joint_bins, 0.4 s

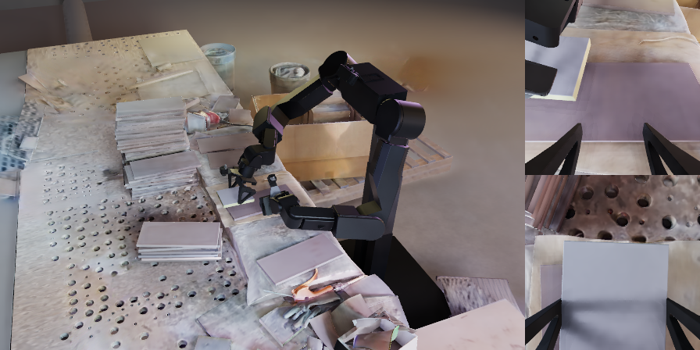R joints -45 22 72 -96 -43 -63 70, 470 -97 52, 43 1 -90, 4 -100 0, 96. L joints 18 -10 -18 83 32 -68 -52, 371 -11 46, 6 -84 -54, -100 -7 0, 59. Camera 934 1408 1214, -29 -77 -56, -93 35 0

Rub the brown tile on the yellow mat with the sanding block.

125 128 132 128 122 124 123 217 128 128 128 128 128 128 128 152
